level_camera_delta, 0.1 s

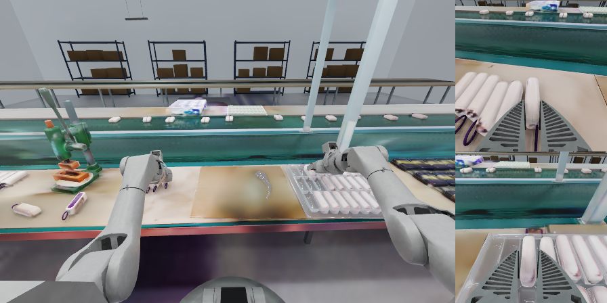R 437 512 799, 1 61 79, 100 0 -1, 37. L -315 535 751, -18 64 75, 97 0 23, 28. Base. Camera 571, 0 46 89, 100 0 0

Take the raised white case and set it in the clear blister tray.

R495481498500500499503 L503485497500500500494 B500500500
